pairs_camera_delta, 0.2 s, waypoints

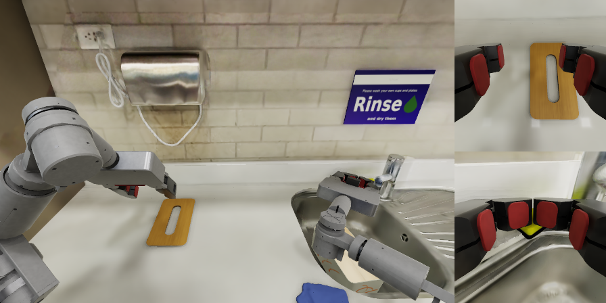R 551 116 918, 62 -14 78, 78 28 -57, 1. L -247 134 715, 1 41 91, 100 5 -3, 106. Base. Camera 547, -1 -90 -44

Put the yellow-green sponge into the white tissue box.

R: position x=-7 y=+0 z=+0 rotation rx=+0.1 ry=-0.5 rz=-0.1 grip=-1 | L: position x=+0 y=+0 z=+0 rotation rx=-0.1 ry=+0.1 rz=+0.0 | base forward=+0 left=+0 turn_left=+0.1
